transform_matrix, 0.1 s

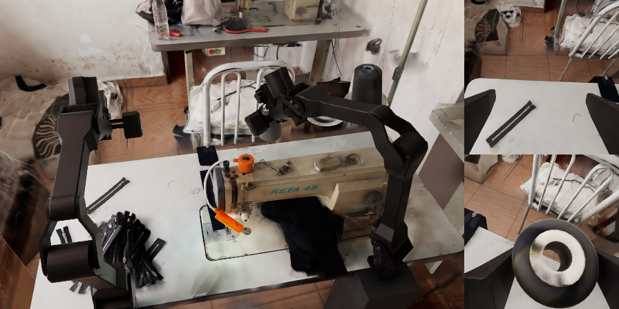R 447 -126 198, 75 10 -66, 34 -91 25, 59. L 354 323 280, 75 -3 -66, -2 -100 2, 86. Camera -409 143 895, 70 -13 -70, -18 -98 0
right matrix: 0.572 0.338 0.748 0.447 0.409 -0.907 0.097 -0.126 0.711 0.250 -0.657 0.198; gripper: 0.059
left matrix: 0.656 -0.022 0.755 0.354 -0.001 -1.000 -0.029 0.323 0.755 0.018 -0.655 0.280; gripper: 0.086

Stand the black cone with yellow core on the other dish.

right matrix: 0.575 0.332 0.748 0.454 0.405 -0.909 0.092 -0.123 0.711 0.250 -0.657 0.254; gripper: 0.018
left matrix: 0.655 -0.023 0.755 0.354 -0.001 -1.000 -0.029 0.323 0.756 0.019 -0.655 0.280
